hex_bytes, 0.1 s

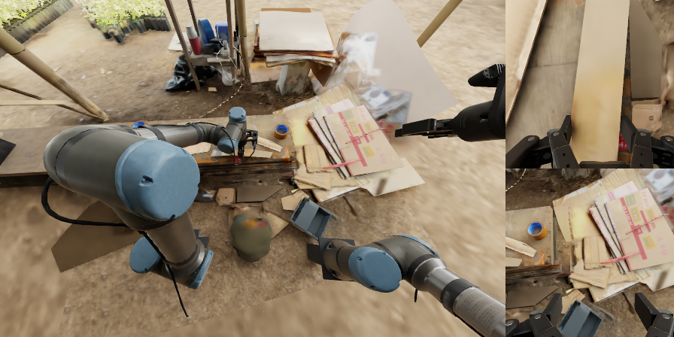R 454 342 262, 2 88 47, 100 1 -6, 88. L -81 750 459, 0 100 0, -4 0 -100, 62. Camera 770, -2 91 42, 100 2 0

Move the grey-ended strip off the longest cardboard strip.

8008008008008008000008017F9814800800800BF4
